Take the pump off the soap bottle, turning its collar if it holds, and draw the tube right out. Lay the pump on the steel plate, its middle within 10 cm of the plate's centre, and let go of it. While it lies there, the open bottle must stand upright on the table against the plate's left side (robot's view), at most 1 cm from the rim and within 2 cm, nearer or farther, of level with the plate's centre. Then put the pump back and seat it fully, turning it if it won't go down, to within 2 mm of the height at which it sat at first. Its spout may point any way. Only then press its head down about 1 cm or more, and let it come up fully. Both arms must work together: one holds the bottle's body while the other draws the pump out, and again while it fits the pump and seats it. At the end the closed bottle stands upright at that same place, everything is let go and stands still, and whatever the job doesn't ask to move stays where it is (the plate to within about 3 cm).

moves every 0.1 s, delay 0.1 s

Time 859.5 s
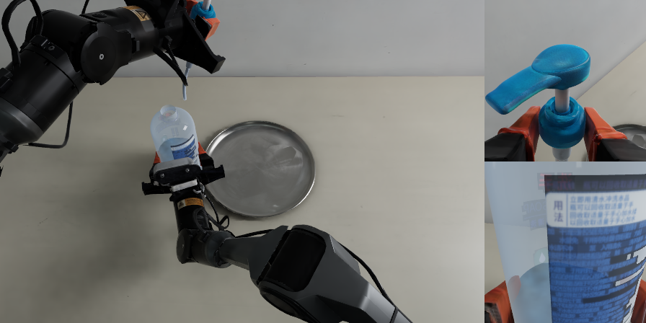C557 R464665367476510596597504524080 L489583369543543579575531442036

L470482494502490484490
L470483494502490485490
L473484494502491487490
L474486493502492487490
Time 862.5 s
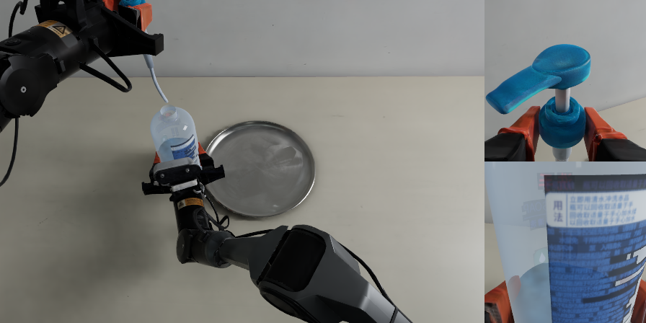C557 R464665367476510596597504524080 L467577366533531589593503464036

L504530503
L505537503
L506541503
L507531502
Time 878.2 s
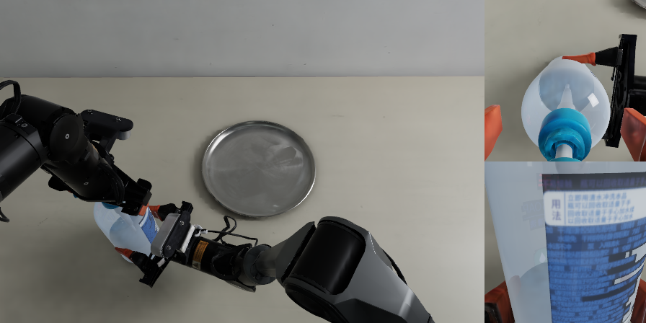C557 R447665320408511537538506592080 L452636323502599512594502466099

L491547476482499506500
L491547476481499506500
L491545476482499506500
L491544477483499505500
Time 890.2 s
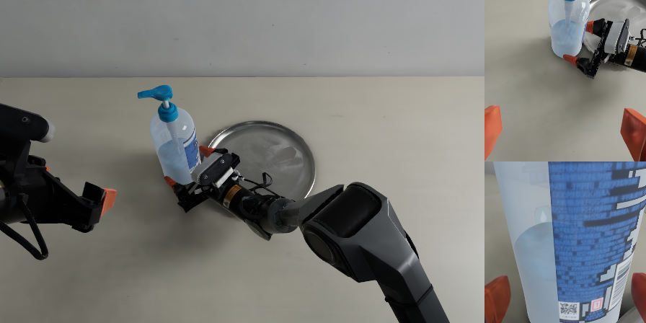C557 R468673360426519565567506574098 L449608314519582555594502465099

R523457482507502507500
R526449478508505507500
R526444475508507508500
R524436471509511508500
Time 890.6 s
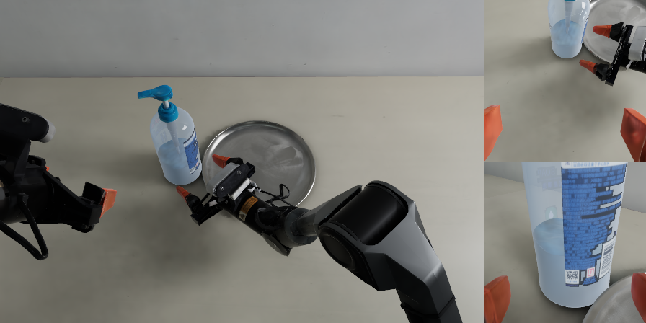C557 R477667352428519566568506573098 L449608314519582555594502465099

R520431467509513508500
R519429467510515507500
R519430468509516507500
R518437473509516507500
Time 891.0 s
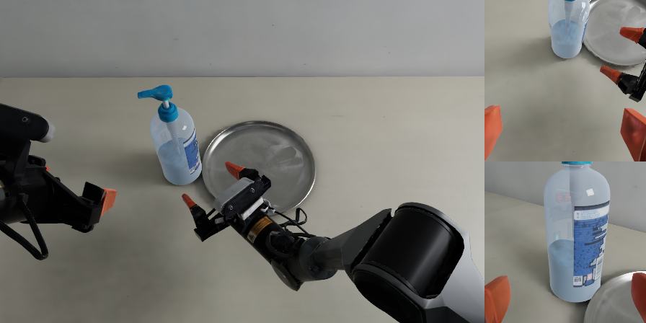C557 R483652339436515575577505564098 L449608314519582555594502465099

R517443476508515507500
R512459487506510506500
R508469497505506505500
R504477503505504505500
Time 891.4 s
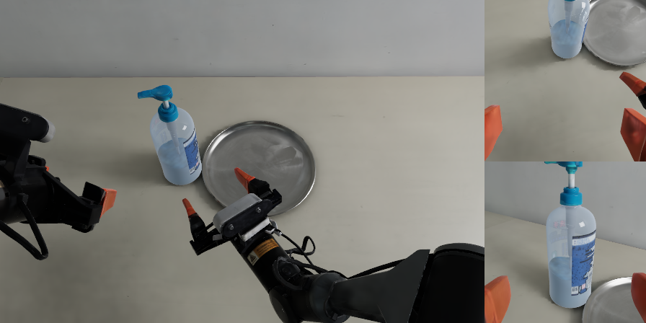C557 R486641331445511583584504555098 L449608314519582555594502465099

R502480503505502504500
R501480503504502504500
R501480503505502504500
R500482503504502504500
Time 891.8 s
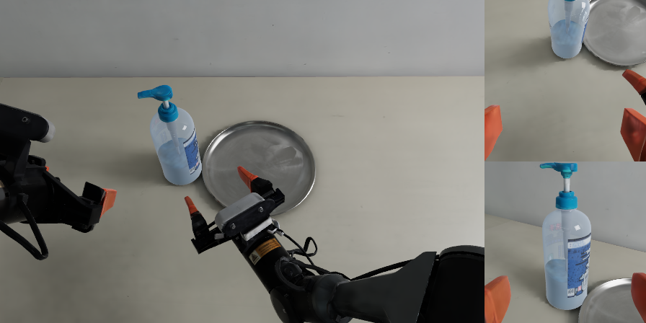C557 R488639331447509584585504553098 L449608314519582555594502465099

R499487503503501503500
R498491502502500503500
R498495501
R499498500
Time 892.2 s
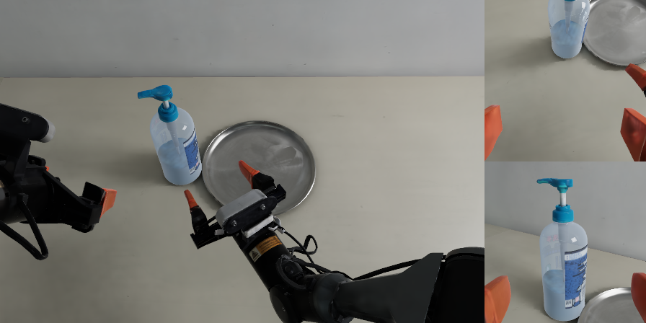C557 R488636332448506585585505552098 L449608314519582555594502465099

hold
hold
hold
hold
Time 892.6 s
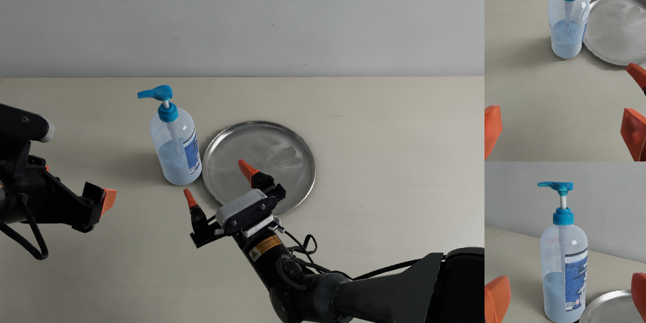C557 R487636332447505585585505552098 L449608314519582555594502465099

hold
hold
hold
hold
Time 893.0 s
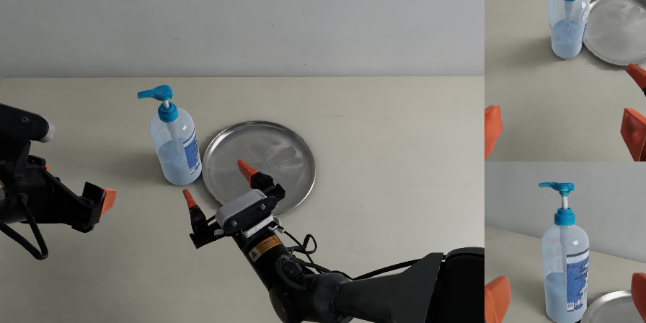C557 R487635332447505585585505553098 L449608314519582555594502465099

hold
hold
hold
hold
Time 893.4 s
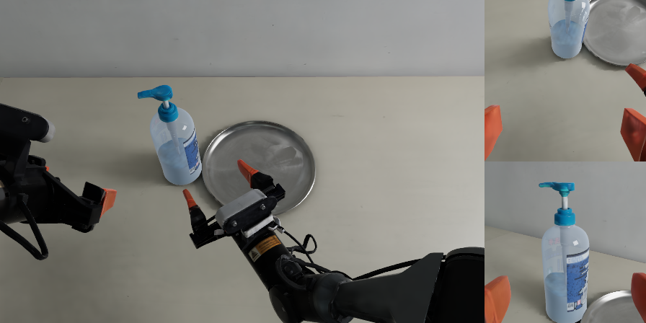C557 R487635332447505585585505553098 L449608314519582555594502465099

hold
hold
hold
hold
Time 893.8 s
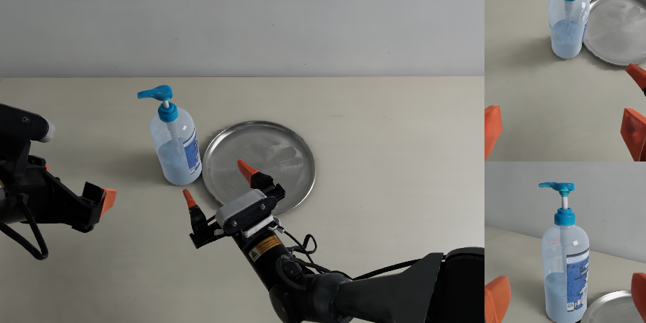C557 R487635332447505585585505553098 L449608314519582555594502465099

hold
hold
hold
hold
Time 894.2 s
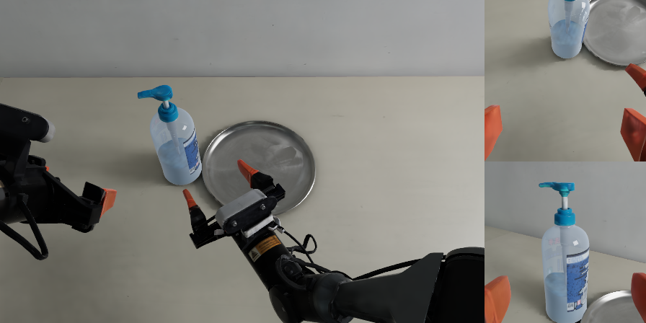C557 R487635332447505585585505553098 L449608314519582555594502465099

done
